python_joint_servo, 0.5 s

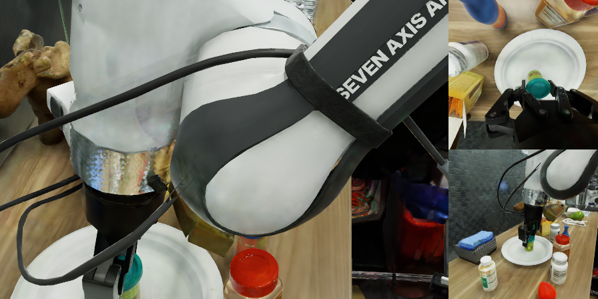R joints 11 10 2 -129 -4 149 8, 566 134 39, 16 2 -99, -15 99 0, 52. Camera 354 453 529, 23 -72 -65, -95 -30 0
arm.servo_j([0.199, 0.179, 0.031, -2.246, -0.075, 2.596, 0.136])
arm.gripper.move(0.052)

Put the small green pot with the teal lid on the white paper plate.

arm.servo_j([0.199, 0.185, 0.031, -2.239, -0.075, 2.596, 0.136])
arm.gripper.move(0.019)
